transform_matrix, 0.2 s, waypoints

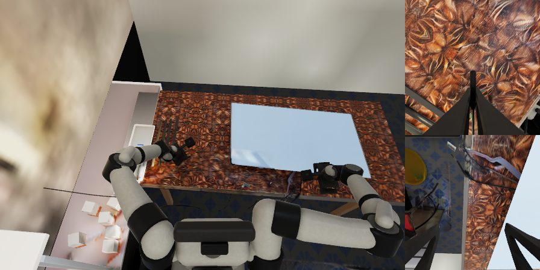R 286 -489 162, 0 0 -100, 100 1 0, 89. L 450 124 70, 20 -38 -90, -85 -53 3, 7. Camera -94 23 1205, 52 1 -86, 1 -100 -1
right matrix: -0.015 1.000 0.002 0.286 1.000 0.015 -0.003 -0.489 -0.003 0.002 -1.000 0.162; gripper: 0.089
left matrix: 0.494 -0.845 0.203 0.450 -0.757 -0.533 -0.379 0.124 0.428 0.034 -0.903 0.070; gripper: 0.007

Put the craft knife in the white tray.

right matrix: -0.015 1.000 0.001 0.287 1.000 0.015 -0.004 -0.489 -0.004 0.001 -1.000 0.162
left matrix: 0.633 -0.717 0.292 0.451 -0.649 -0.697 -0.304 0.186 0.421 0.003 -0.907 0.072; gripper: 0.000
